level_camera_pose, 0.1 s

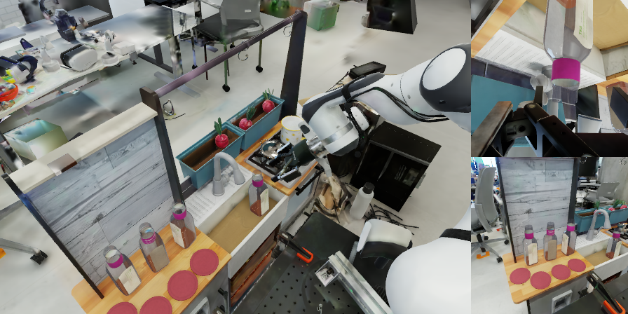R 129 795 717, -72 69 -3, 1 -3 -100, 72. Camera 919, 0 71 71, 100 0 0
R532699429428569497501497400072

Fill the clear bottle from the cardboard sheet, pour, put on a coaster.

R532701430424565496498492400072
